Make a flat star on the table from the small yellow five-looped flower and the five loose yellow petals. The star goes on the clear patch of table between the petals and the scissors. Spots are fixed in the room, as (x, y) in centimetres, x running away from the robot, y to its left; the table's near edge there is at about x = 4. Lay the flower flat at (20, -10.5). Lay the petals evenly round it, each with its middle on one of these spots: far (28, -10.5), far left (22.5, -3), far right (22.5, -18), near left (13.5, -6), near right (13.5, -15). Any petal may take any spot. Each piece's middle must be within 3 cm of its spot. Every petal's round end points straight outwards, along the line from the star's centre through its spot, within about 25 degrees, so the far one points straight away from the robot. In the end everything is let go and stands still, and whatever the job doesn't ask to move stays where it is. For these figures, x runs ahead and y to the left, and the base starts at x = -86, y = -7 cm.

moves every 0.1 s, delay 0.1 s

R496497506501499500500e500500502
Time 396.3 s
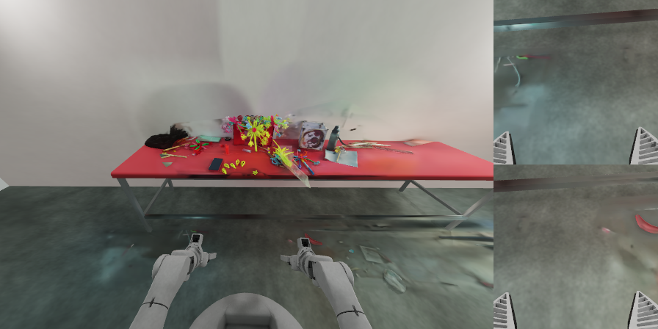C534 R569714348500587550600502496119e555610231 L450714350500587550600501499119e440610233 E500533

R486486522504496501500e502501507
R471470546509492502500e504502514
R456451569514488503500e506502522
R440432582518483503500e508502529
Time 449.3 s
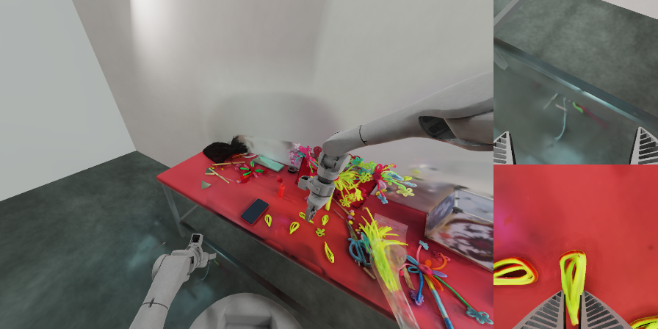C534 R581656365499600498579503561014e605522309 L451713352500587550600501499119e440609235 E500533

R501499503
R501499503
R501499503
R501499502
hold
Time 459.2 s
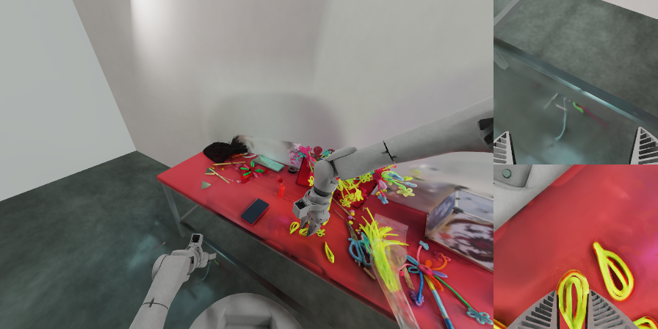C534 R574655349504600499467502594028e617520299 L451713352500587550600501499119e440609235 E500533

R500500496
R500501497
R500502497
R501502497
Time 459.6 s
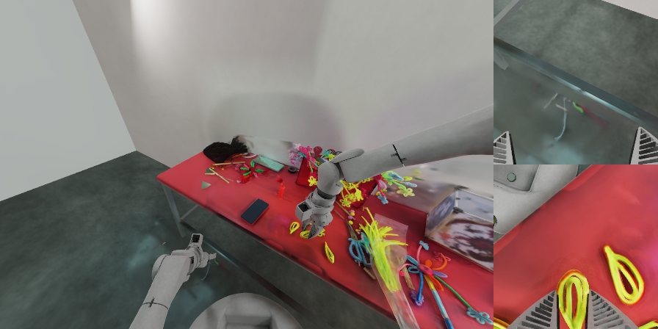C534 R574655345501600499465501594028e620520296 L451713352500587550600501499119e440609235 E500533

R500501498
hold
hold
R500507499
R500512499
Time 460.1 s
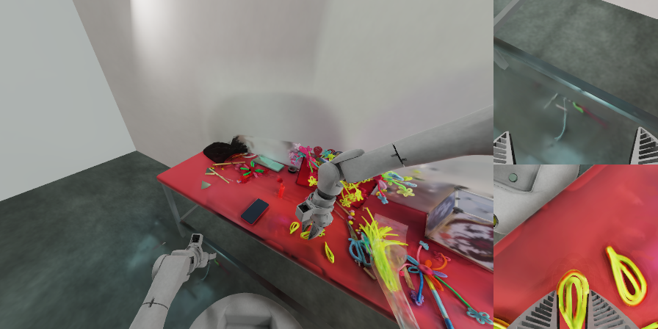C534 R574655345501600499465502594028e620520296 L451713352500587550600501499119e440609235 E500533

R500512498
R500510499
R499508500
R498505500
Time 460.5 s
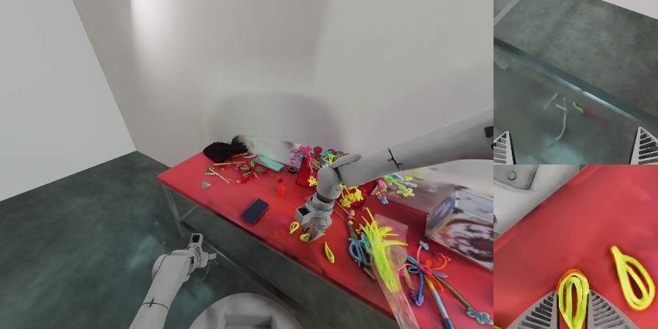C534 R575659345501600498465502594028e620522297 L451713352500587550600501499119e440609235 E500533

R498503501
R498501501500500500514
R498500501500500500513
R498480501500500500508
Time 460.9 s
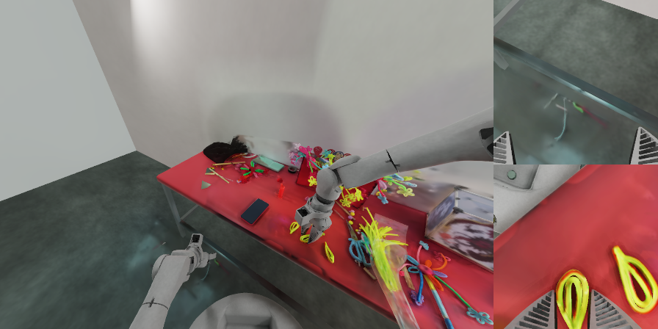C534 R575661345501600498465502594033e619523297 L451713352500587550600501499119e440609235 E500533

R498460501
R500469502
R502489502
R503499498
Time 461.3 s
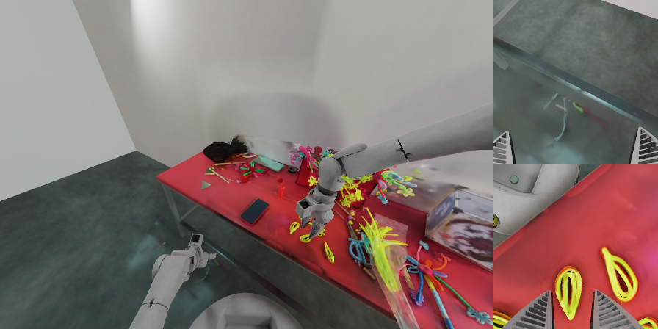C534 R573651345501600499464501593039e621518295 L451713352500587550600501499119e440609235 E500533

R503500498
R503500498
R503500498
R502500499
hold
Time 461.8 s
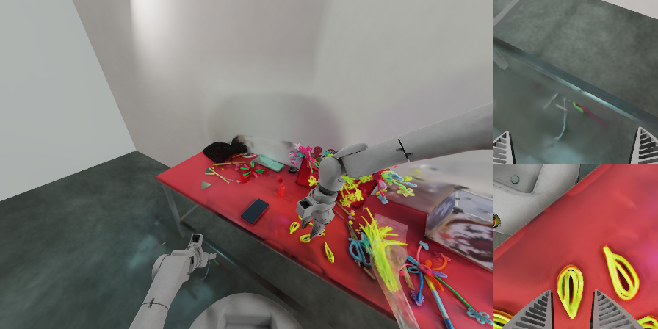C534 R574651345501600499465502594039e621517295 L451713352500587550600501499119e440609235 E500533

hold
R498501504500498500500e497500503
R493504514501491500500e491501510
R484508523501482501500e483503518
R479510526500476501500e477505523
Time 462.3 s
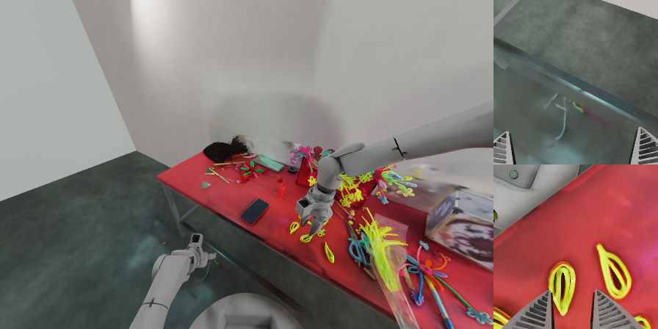C534 R573651349501600500458501591039e618518297 L451713352500587550600501499119e440609235 E500533

R477511523499475500500e474507523
R479510515498477499500e476507520
R485508506498484500500e484506513
R491504501499493500500e493503505
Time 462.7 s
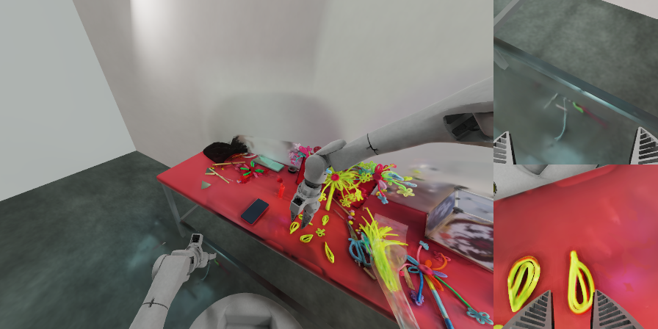C534 R567655358502600499433502574039e610519305 L451713352500587550600501499119e440609235 E500533

R496502500
R497501500
R498501500
R498501500
R497501500
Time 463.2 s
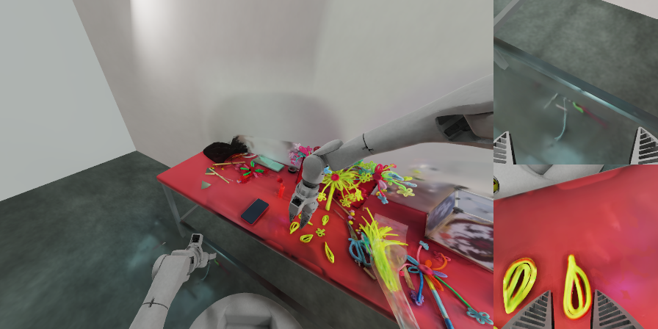C534 R566655358502600498430503571039e609520306 L451713352500587550600501499119e440609235 E500533

R497500500
hold
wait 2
R500506501500498500500
R500512502
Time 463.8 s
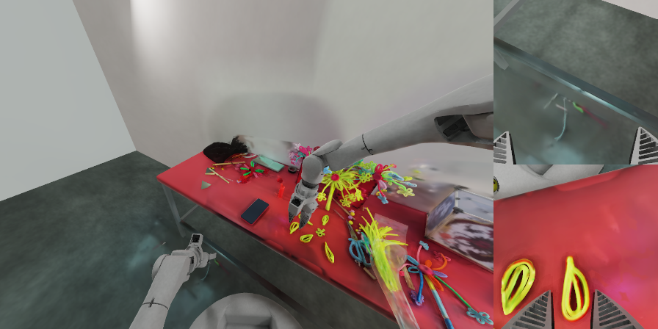C534 R566656358502600499429503571039e609520307 L451713352500587550600501499119e440609235 E500533

R498512501500498501500
R497509500
R498508500
R498506500500499501495
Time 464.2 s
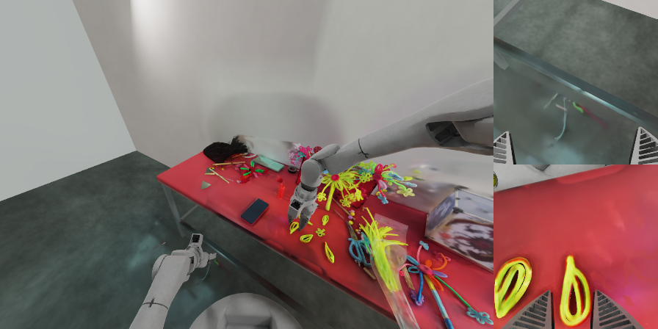C534 R566660359503600499428503569039e608523307 L451713352500587550600501499119e440609235 E500533

R498504500500499501495
R498502500500500500495
R498501500500500500495
R499501500500500501495
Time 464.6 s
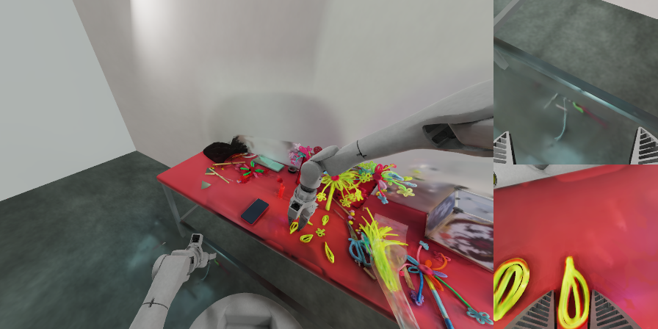C534 R566661359502600499428502569033e608524308 L451713352500587550600501499119e440609235 E500533

R499501499500500501495
R499501499500500500495
R499500499500500500495
R499501499500500500495
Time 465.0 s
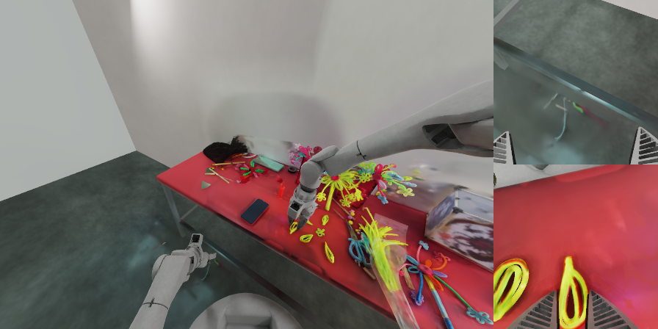C534 R565661359502600499428502569028e608524308 L451713352500587550600501499119e440609235 E500533

R500501499500500501495
R500479499499500501508
R499458499
R500467503501516500500
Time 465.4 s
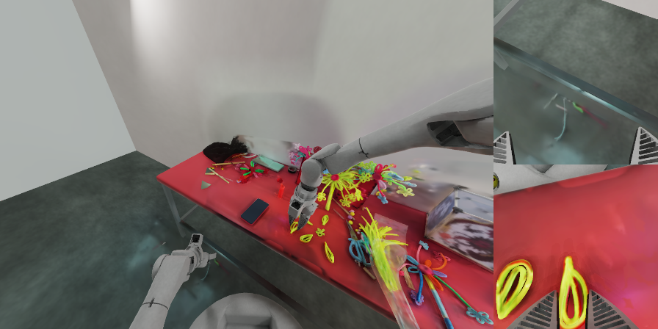C534 R565656358502600498428503569028e608522307 L451713352500587550600501499119e440609235 E500533

R500487503501532500500
R503497503501522499500
R502499502500506500500
hold
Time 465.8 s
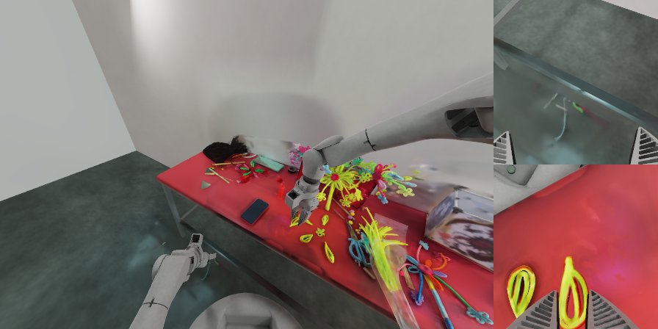C534 R565651359502600498449502586028e610518305 L451713352500587550600501499119e440609235 E500533

hold
R498500499
R499500499
hold
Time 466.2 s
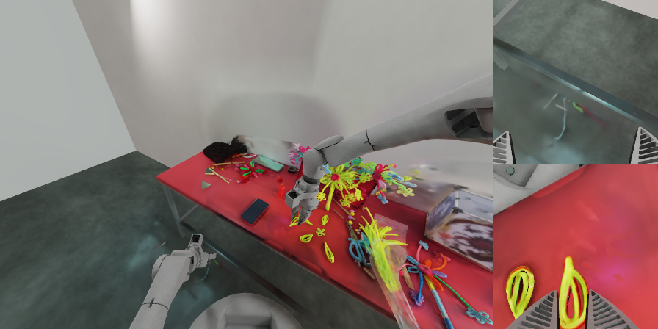C534 R565651359502600498449502586028e610518305 L451713352500587550600501499119e440609235 E500533

hold
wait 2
R511500502501505500500e506500496
R541500506502519500500e522503483
R578501506503534499500e538507467
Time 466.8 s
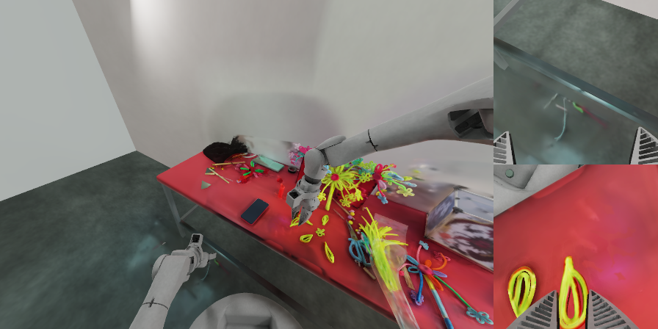C534 R566651359501600498451502587028e611519305 L451713352500587550600501499119e440609235 E500533

R600505494502544499500e546512454
R599509477501546500500e544516448
R581511467499539500500e535517451
R551509473499526501500e521513466
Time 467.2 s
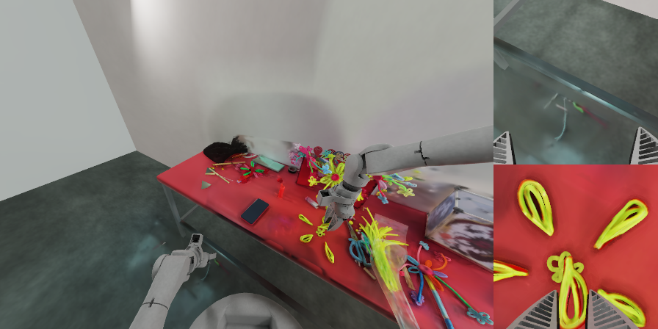C534 R603654352501600499511501599028e627523287 L451713352500587550600501499119e440609235 E500533

R522504487499511500500e508505485
R506500499
R502499502
R503500500
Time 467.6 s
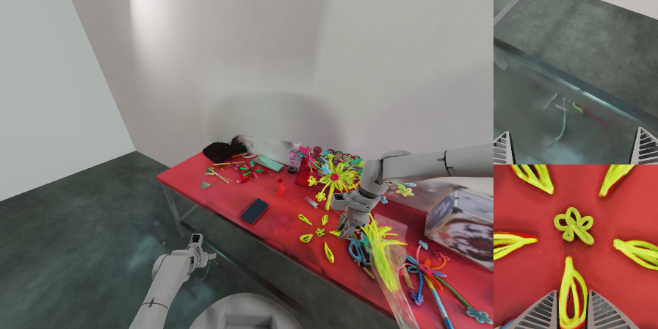C534 R611655347499600497526503596028e631526280 L451713352500587550600501499119e440609235 E500533

R503500501
R503500501
R502500501
hold
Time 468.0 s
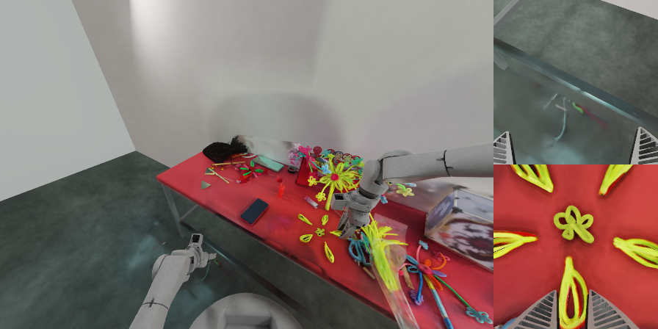C534 R612655347500600497527503596028e631527280 L451713352500587550600501499119e440609235 E500533

hold
R501506500
R501512500
R500512500
R497509500
R496507500
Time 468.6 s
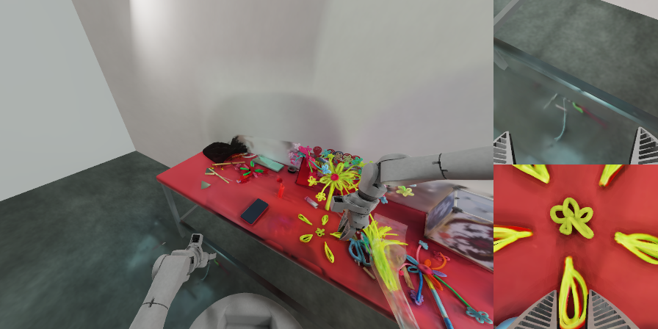C534 R613659347501600497527502596028e631528281 L451713352500587550600501499119e440609235 E500533

R497505500
R497503500
R496502501501500501514
R496501501501500501511
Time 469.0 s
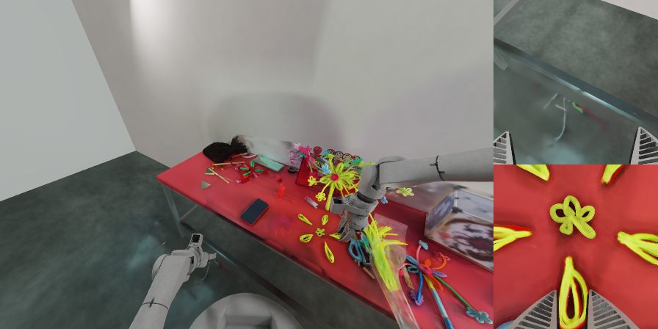C534 R613660346501600497527502596030e631528281 L451713352500587550600501499119e440609235 E500533

R496490500500500501506
R497479500
R493463502500500501540
R487451504501500500540
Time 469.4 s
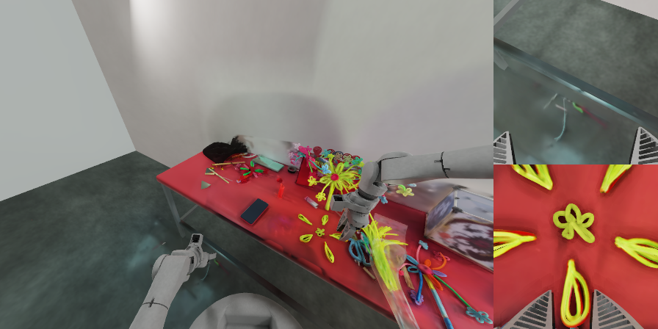C534 R611655346500600497526503596047e631526280 L451713352500587550600501499119e440609235 E500533

R484445507501500500540
R484445507501500500540
R490467505501501500535
R496488503501501501518
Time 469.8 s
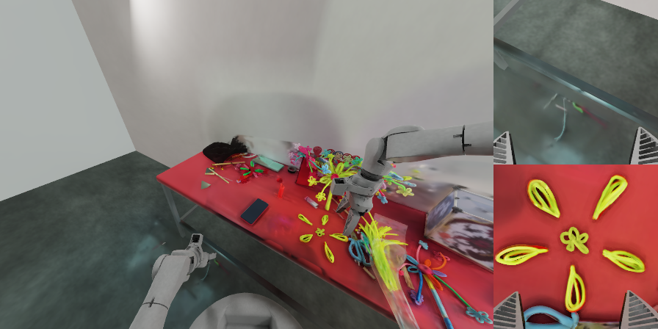C534 R606636348501600498526502596108e631518278 L451713352500587550600501499119e440609235 E500533

R498498500500500501506
R498499499
R498500500
R498500500
R498500499
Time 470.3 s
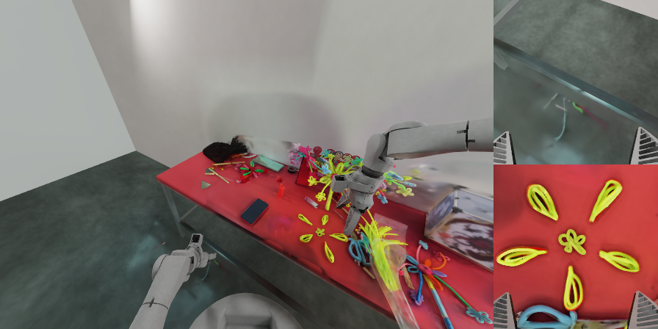C534 R606634349500600498527502596118e631517278 L451713352500587550600501499119e440609235 E500533

hold
hold
hold
hold
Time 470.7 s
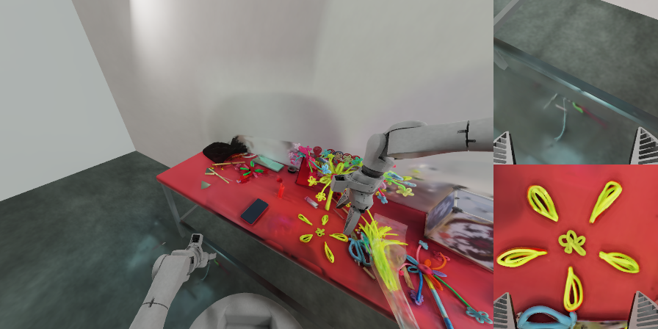C534 R605634349500600498527502596118e631517278 L451713352500587550600501499119e440609235 E500533

hold
hold
hold
hold
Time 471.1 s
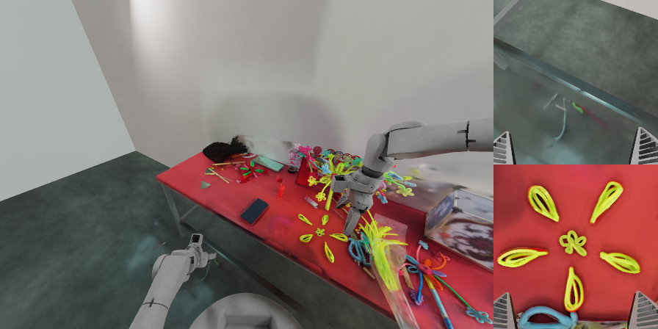C534 R605634349500600498527502596118e631517278 L451713352500587550600501499119e440609235 E500533

hold
hold
hold
hold
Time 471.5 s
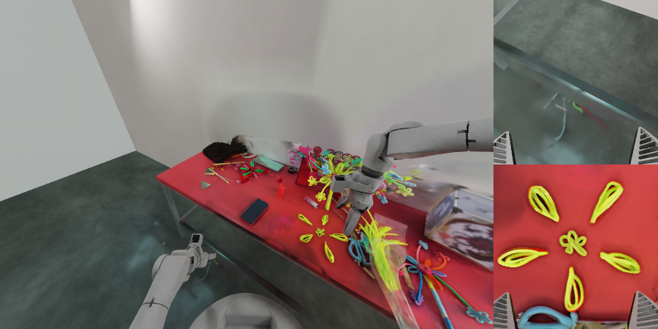C534 R605634349500600498527502596118e631517278 L451713352500587550600501499119e440609235 E500533

done
